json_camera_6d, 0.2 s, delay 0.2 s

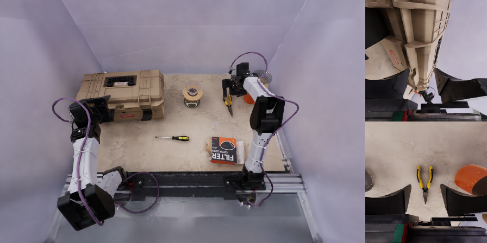R 303 -165 993, -5 1 100, 99 -9 5, 85. L -354 -85 762, -16 -53 83, -6 -84 -55, 70. Camera 854, 1 -48 -88
{"right": {"position": [0.303, -0.165, 0.993], "rotation": [-0.090, -0.996, 0.003, 0.994, -0.090, 0.055], "gripper": 0.085}, "left": {"position": [-0.354, -0.085, 0.762], "rotation": [-0.986, 0.136, -0.099, -0.060, -0.836, -0.546], "gripper": 0.070}}

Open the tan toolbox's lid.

{"right": {"position": [0.303, -0.168, 0.991], "rotation": [-0.093, -0.996, -0.007, 0.994, -0.093, 0.056], "gripper": 0.086}, "left": {"position": [-0.353, -0.105, 0.741], "rotation": [-0.986, 0.134, -0.097, -0.044, -0.779, -0.626], "gripper": 0.070}}
